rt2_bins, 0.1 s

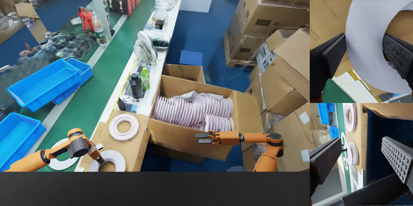R 369 -238 174, 18 87 -47, -9 -46 -88, 57. L 298 312 60, -1 0 -100, -69 -72 1, 49. Base. Camera 59 0 924, 59 0 -81, 0 -100 0

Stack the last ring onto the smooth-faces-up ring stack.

0 128 128 128 128 128 128 46 124 131 125 129 129 129 234 128 128 128
